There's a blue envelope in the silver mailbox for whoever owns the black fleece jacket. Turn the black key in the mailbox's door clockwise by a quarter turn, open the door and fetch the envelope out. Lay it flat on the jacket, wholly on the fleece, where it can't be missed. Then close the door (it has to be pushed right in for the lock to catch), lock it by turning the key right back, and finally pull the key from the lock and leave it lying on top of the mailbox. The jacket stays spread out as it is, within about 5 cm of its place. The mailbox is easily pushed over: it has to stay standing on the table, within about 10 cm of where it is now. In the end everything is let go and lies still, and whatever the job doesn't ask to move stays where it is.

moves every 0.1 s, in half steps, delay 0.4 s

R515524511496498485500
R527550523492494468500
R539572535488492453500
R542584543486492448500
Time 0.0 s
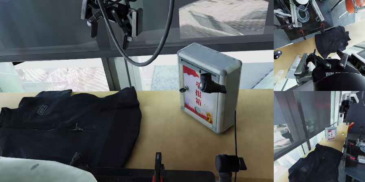C536 R473570397471596503414473544089e451483285

R545588546484494447500
R549586548485494445500
R552584550487494446500
R551582552487492446500
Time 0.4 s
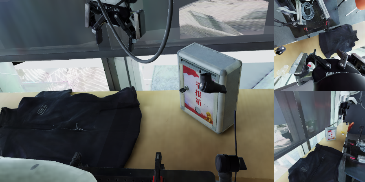C536 R477576399486599499410487542089e451483289

R553580552487492446500
R552578556487494446500
R550576560489494447500
R548576563489494447500
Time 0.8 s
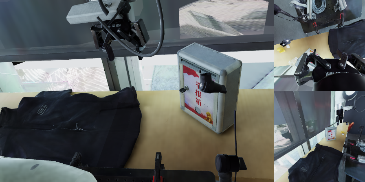C536 R483590405514599491409516537089e451484300

R548578565489492447500
R548578563489492447500
R550576560487494446500
R550576560485494445500
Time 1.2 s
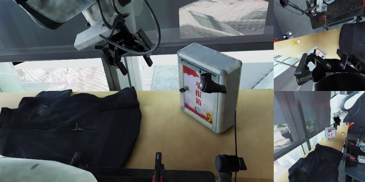C536 R490601409540590485415543531089e452486314

R549574561486494443500
R551574562487494441500
R553574563489494442500
R553574563489494442500
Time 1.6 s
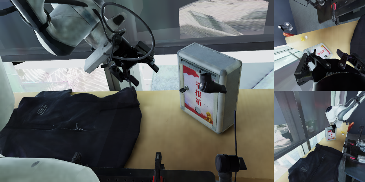C536 R497614415563576482428565523089e453493330

R554574566489494440500
R552574565489492440500
R548568565489492442500
R541560560491494448500
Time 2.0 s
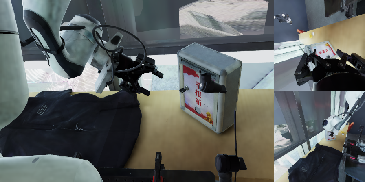C536 R503625421581555481447583514089e451506348

R536548556494494454500
R525528546498496466500
R521518542500496471500
R519510537498496475500
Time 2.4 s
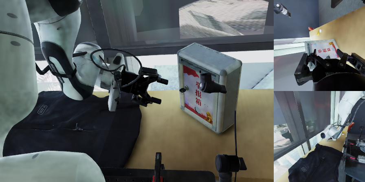C536 R510637427593531481469595506089e447524362

R518506534499496478500
R515508531499496478500
R512508527498496479500
R510506526498496479500
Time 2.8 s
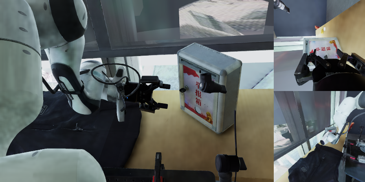C536 R513644431597516482484599502089e443539369

R511506525497496481500
R511504525497496481500
R509500524498496484500
R506496520499498487500
